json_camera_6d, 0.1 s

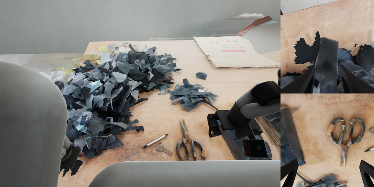R 286 138 471, 0 71 71, -100 0 0, 89. L -292 253 523, -36 60 71, -91 -38 -14, 38. Base. Camera 628, 0 -70 -72
{"right": {"position": [0.286, 0.138, 0.471], "rotation": [0.000, 0.707, -0.707, -1.000, 0.002, 0.002], "gripper": 0.089}, "left": {"position": [-0.292, 0.253, 0.523], "rotation": [-0.181, 0.703, -0.688, -0.915, -0.378, -0.145], "gripper": 0.038}, "base": [0.000, 0.000, 0.000]}

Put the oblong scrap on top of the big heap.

{"right": {"position": [0.286, 0.138, 0.471], "rotation": [-0.001, 0.707, -0.707, -1.000, 0.001, 0.003], "gripper": 0.089}, "left": {"position": [-0.296, 0.244, 0.519], "rotation": [-0.180, 0.710, -0.681, -0.912, -0.380, -0.155], "gripper": 0.000}, "base": [0.000, 0.000, 0.000]}
